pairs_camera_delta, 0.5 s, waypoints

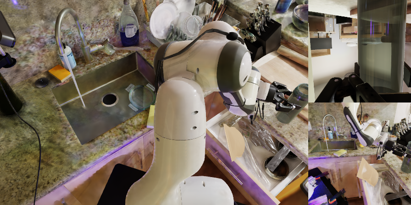R 584 -6 931, 97 24 7, 15 -78 61, 64. Camera 1023, 0 -61 -79

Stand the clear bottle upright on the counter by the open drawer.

position x=-2 y=+2 z=-1 rotation rx=-0.1 ry=-0.1 rz=+0.2 grip=+24
